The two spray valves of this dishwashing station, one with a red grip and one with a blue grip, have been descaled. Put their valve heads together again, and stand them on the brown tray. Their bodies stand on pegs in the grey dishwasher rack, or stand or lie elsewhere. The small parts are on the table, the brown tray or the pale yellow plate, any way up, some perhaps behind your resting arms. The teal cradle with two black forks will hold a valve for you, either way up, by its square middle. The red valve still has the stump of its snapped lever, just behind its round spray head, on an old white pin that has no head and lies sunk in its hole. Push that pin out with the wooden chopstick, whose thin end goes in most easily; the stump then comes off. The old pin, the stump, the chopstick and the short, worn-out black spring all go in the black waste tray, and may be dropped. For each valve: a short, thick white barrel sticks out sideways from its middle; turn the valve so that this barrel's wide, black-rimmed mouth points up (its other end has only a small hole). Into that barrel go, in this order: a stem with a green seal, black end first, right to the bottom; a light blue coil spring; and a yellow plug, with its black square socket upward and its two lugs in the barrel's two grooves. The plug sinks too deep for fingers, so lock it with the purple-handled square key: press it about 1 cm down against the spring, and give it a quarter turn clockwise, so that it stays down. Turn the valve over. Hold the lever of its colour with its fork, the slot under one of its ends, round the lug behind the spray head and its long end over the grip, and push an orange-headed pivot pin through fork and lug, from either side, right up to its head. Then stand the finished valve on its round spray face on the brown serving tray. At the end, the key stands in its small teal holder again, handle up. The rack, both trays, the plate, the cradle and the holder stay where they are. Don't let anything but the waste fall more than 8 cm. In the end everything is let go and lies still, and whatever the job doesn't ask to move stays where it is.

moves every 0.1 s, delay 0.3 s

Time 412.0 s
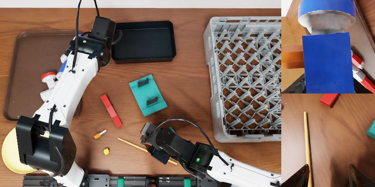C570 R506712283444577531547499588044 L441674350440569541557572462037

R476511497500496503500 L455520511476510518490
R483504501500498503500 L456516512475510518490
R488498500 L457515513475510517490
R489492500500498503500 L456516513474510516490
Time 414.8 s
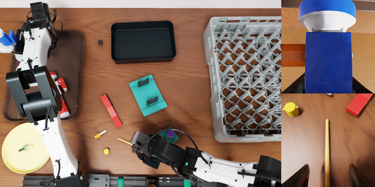C570 R496717280436572528540500592044 L380693366414550502502506400037

L502534490491499499490
L502532491491499499490
L502531492492499499490
L502531492492499499490
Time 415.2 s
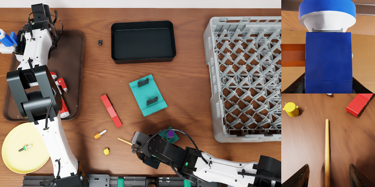C570 R496717280436572528540500592044 L380694366413550502502507400037

L502530492492499500490
L502526493493500499490
L502518494495500500490
L501506497
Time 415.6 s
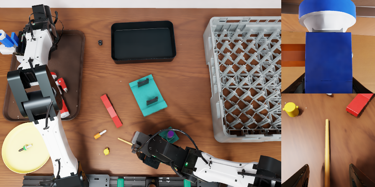C570 R496717280436572528540500592044 L380697366414550500502504400037

hold
L500498501
L500498501
hold
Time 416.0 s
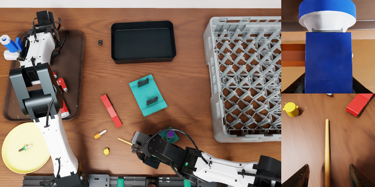C570 R496717280436572528540500592044 L381702364414551498502499400037

hold
hold
hold
L500501501501500499490
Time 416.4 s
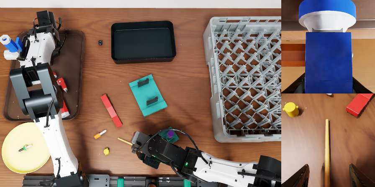C570 R496717280436572528540500592044 L381702364414550498502499400037

L500502501
L501505501502500498490
L501508501
L501510501
L501511502
L501512501
L501515500
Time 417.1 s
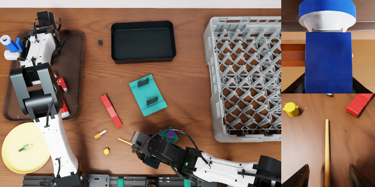C570 R496717280436572528540500592044 L381703364414550498502500400037

L501517500
L501517500
L501513500
L501510500
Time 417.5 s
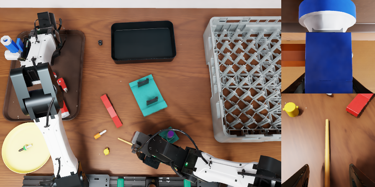C570 R496717280436572528540500592044 L381704365413550499502501400037

L501508500
L501508500
L500508500
L500507500
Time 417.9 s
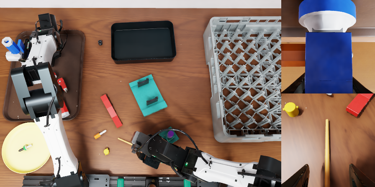C570 R496717280436572528540500592044 L381706364413550499502500400037

L500506500
L501506500
L500506500
L500506500
L501505500
L500500500500500500490
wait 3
L500500500500500500530
L500500500500500500530
L500500500500500500525
hold
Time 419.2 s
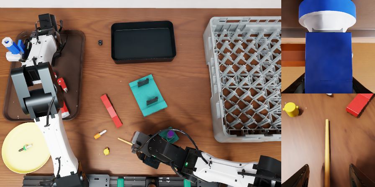C570 R496717280436572528540500592044 L381706364414550499502501400041

hold
hold
L505488504502500500500
L510475508505500501500
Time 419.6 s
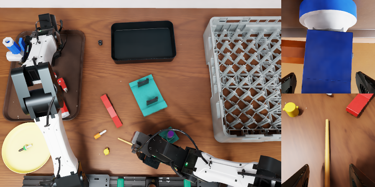C570 R496717280436572528540500592044 L381706365414550499502502400066

L518470508506500501500
L525466509507501501500
L530463508507500502500
L531457507508499502500
L530451508511499503500
L529451508512498503500
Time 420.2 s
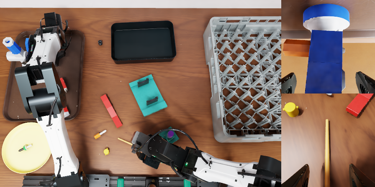C570 R496717280436572528540500592044 L388705364415552498501497400066

L521445504515497502500
L514438505519495503500
L506438500522493502492
L502436498526492503492
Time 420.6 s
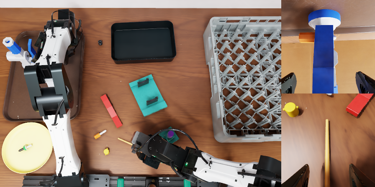C570 R496717280436572528540500592044 L397699365415552498501498400066

L498438495528491503500
L495441491527491503500
L496445489526491502500
L497449488525491502500
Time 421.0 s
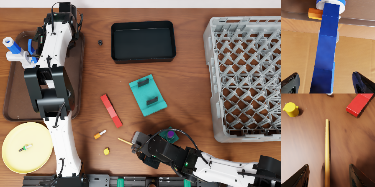C570 R496717280436572528540500592044 L400687365414551501508516402059

L500449488527491502500
L502447488528491502500
L502444486530490502500
L501443484531490503500
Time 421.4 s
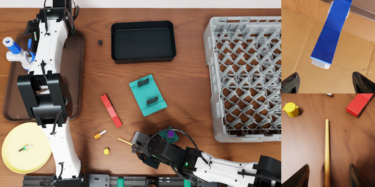C570 R496717280436572528540500592044 L400676363414550506515537409059

L501444481531489502500
L502445480531490502500
L503447480531490502500
L504448479530490502500
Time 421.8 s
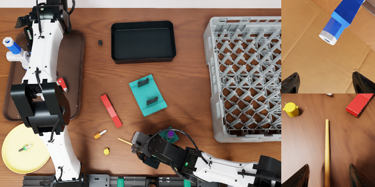C570 R496717280436572528540500592044 L400663360412547511523561424059

L504449479531490502500
L504450477531490501500
L503453475530491500500
L503457476529491500500
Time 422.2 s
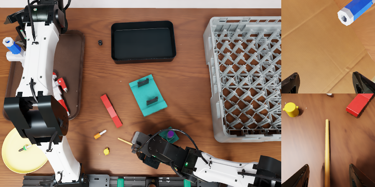C570 R496717280436572528540500592044 L400653356411543514528577443059

L502466480523493500500
L500474481521493498500
L498480481519493496500
L497482481519493495500
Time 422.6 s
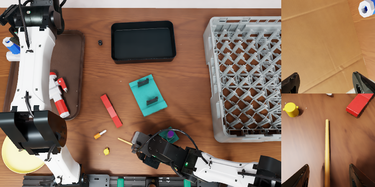C570 R496717280436572528540500592044 L401642351410539518533590470059

L498484483515495496500
L497488483513495495500
L496492483511495493500
L494495483512494492500
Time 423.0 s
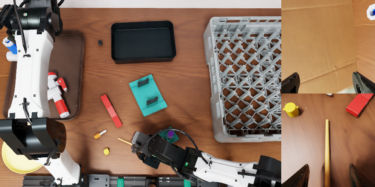C570 R496717280436572528540500592044 L401639349410539519537592484059

L494494484513494491500
L495492485512495493500
L497490487510497495500
L499487488508498497500
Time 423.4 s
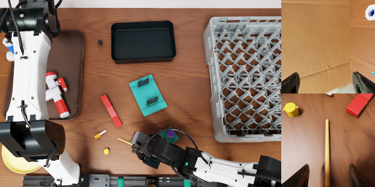C570 R496717280436572528540500592044 L400641347411543517543590493059

L499487488506499498500
L498488489505499499500
L498488489504499499500
L498489491503499500500
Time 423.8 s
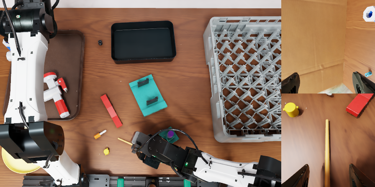C570 R496717280436572528540500592044 L400642346413546518547588499059

L499494495
L500498498
hold
hold
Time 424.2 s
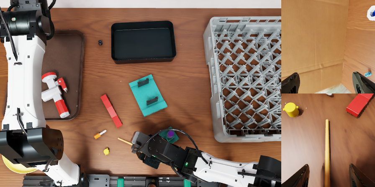C570 R496717280436572528540500592044 L400639344413546519547588503059

L497507497505496494500
L495513493510493488500
L494518491515489484500
L496520492518488482500
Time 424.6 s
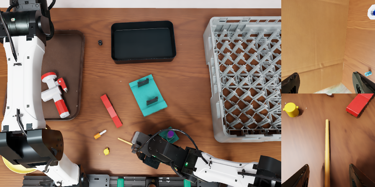C570 R496717280436572528540500592044 L400639343413546518548588503059

L499521492518487481500
L500523491517486480500
L501525492517485480500
L502526493516485480500
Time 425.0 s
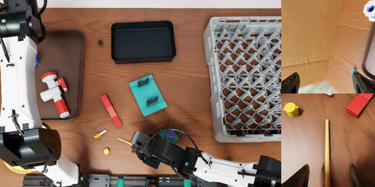C570 R496717280436572528540500592044 L396645339420558515560577522059

L503527492515484480500
L504526492514483480500
L504529493513483480500
L504532495512482480500
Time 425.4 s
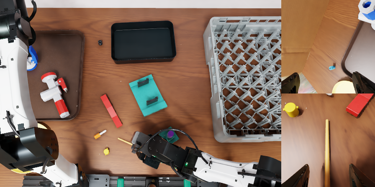C570 R496717280436572528540500592044 L395651336429569512567562540059

L504535496510482480500
L505535497509481480500
L506536496508481480500
L506537496507481479500
